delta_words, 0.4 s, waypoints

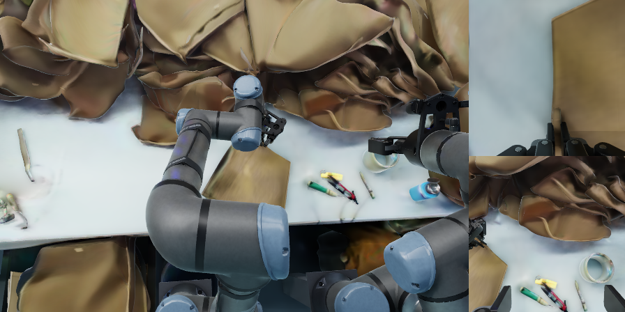R 379 694 256, -2 90 44, 100 -2 8, 88. L 125 1076 386, 21 97 -15, -57 0 -82, 9. Camera 1096, 3 95 30, 100 -3 0

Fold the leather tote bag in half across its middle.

L left 3 up 22 near 4 tipaway 1 tipright 1 close 9
